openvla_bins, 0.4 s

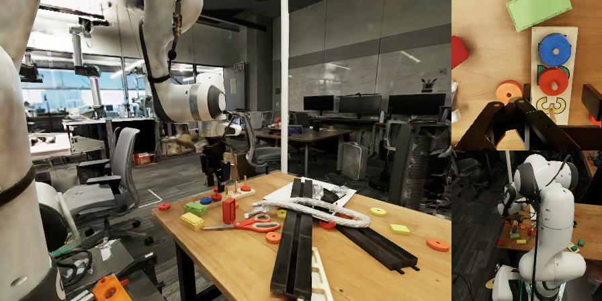R -33 118 721, 3 98 21, -57 -15 81, 55. Camera 319, -3 -98 -21

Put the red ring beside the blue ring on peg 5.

128 128 128 128 128 128 171
